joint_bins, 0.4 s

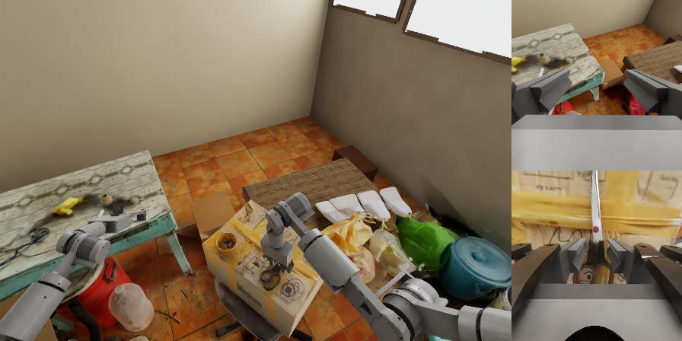R joints 133 -114 -88 -50 -20 87 66, 510 -76 306, 15 -10 -98, -55 -83 0, 32. L joints 79 96 -98 -82 12 43 -18, 697 492 367, 76 2 -65, 2 -100 -1, 74. Torso joints 205. Base. Camera 102 2 1149, 73 0 -68, 0 -100 0

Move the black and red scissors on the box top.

133 135 109 111 146 151 133 92 128 128 128 128 128 128 128 255 128 128 128 128
